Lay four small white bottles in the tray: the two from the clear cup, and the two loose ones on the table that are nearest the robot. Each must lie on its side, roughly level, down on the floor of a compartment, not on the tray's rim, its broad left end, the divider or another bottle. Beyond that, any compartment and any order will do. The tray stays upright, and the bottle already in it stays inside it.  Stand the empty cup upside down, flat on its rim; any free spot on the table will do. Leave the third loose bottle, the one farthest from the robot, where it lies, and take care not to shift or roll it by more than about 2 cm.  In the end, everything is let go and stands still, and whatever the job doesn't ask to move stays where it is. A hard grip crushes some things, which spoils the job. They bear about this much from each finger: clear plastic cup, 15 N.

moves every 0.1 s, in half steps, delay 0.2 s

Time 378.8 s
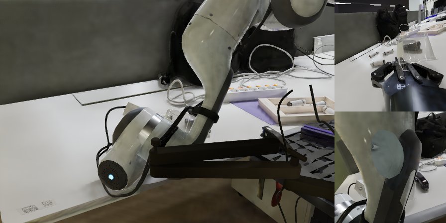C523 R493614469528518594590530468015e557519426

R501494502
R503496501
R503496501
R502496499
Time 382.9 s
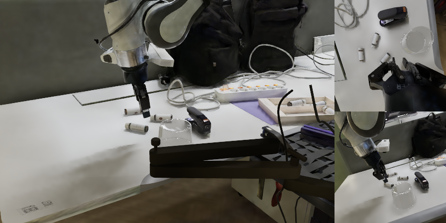C523 R481602476515597518519515403035e574476469

R456510545484560522500e500520523
R457510542486556522506
R458508538488550521500
R458508531489544518500
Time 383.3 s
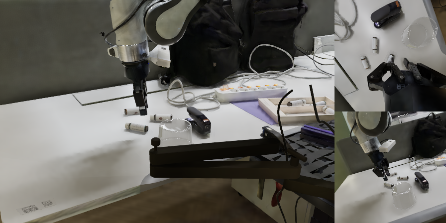C523 R480603481512599510496511401041e575476471

R463508521491532516500
R464508519490528514500
R464508519492528513500
R465508520493530515500
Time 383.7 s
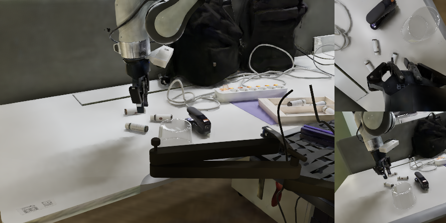C523 R479603486508600505477507403043e576477474

R465508522491530516500
R467508522490528514500
R472506516491522511500
R472506512495516510500
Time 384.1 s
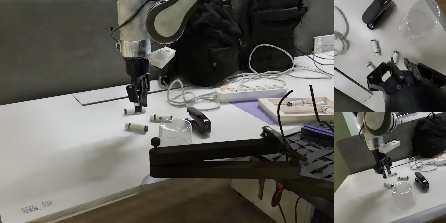C523 R478604488505600503467504406043e576477475

R471504508494512508500
R472504503496510508500
R472504505496508508500
R472504505496508508500
